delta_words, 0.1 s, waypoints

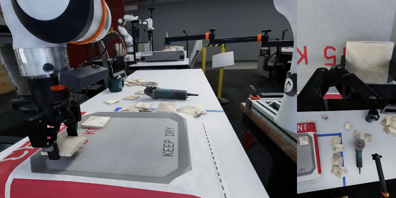R -203 214 334, 1 100 -3, -13 -3 -99, 68. Camera 310, -2 31 95, 100 6 0

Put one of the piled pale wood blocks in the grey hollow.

R left 5 down 16 away 1 tipaway 2 tipright 2 close 21
